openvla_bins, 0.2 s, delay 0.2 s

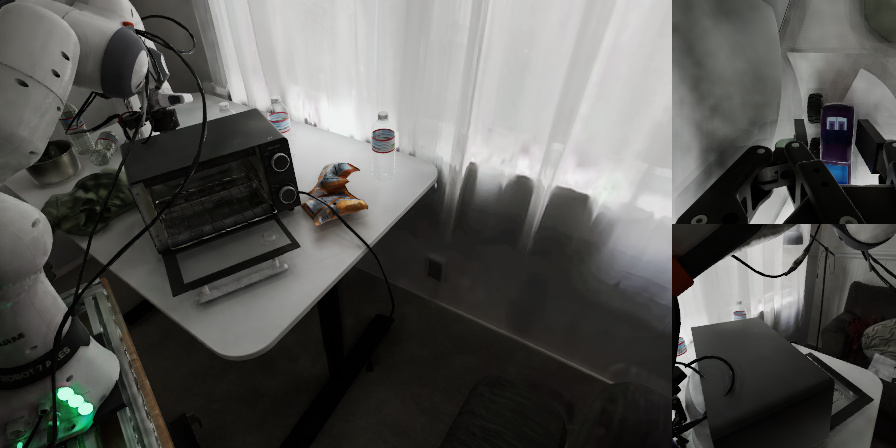R -440 -154 1179, 21 92 33, -69 -10 72, 41. Camera 653, -7 -77 -63

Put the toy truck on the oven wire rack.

128 128 128 128 128 128 123
